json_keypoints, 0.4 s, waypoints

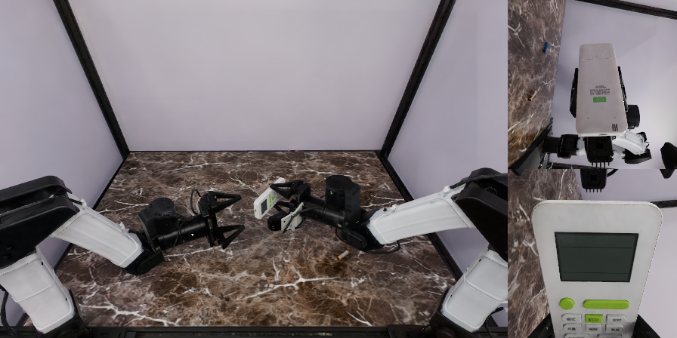R 307 -53 175, 56 81 -18, 18 9 98, 55. L 242 45 178, 39 -92 -1, 18 7 98, 95. Camera -173 2 678, 76 1 -65, 0 -100 0
{"right": {"points": [240.2, -150.8, 196.2, 300.5, -56.8, 138.3, 313.8, -50.0, 211.8]}, "left": {"points": [195.0, 155.4, 178.6, 252.5, 49.0, 233.8, 232.1, 41.4, 121.3]}}

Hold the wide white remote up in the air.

{"right": {"points": [240.1, -150.9, 195.8, 301.5, -56.4, 144.0, 312.5, -50.7, 205.3]}, "left": {"points": [217.2, 106.5, 181.5, 273.3, -0.6, 233.4, 253.9, -7.7, 127.4]}}
